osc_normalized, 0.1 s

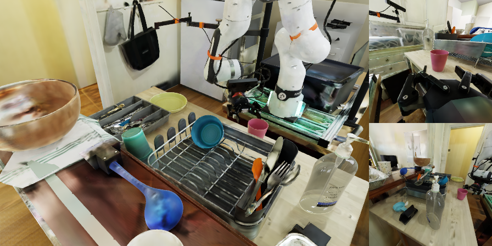R 305 -20 53, 59 80 -11, 80 -60 -1, 89. Camera 1093 339 611, -60 -56 -57, -68 73 0

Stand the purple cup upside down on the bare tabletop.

[0.010, 0.012, -0.008, 0.005, -0.004, 0.002, -1.00]
